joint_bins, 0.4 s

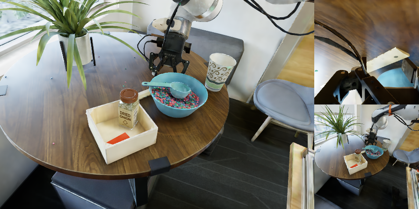R joints -13 38 0 -79 35 95 -130, 654 1 11, -18 62 -76, -96 -27 0, 58. Camera 422 517 419, 32 -67 -67, -85 -51 11

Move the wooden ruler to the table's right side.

124 149 127 161 135 126 147 170
